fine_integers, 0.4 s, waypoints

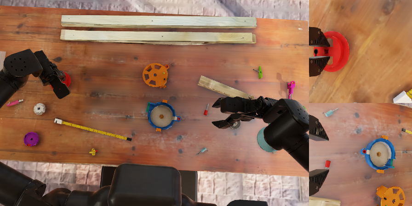R 340 -253 125, 0 42 -91, 100 0 0, 59. L 468 431 51, 20 16 -97, -59 80 1, 20. Camera 141 -22 1122, 22 2 -97, 7 -100 0
34036,-25292,12528,-19774,-19869,-4377,5894,46781,43054,5082,-9029,27521,1368,1966

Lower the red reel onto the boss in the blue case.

34013,-25297,12521,-19770,-19875,-4369,6042,43949,31526,6707,-6433,28108,881,0
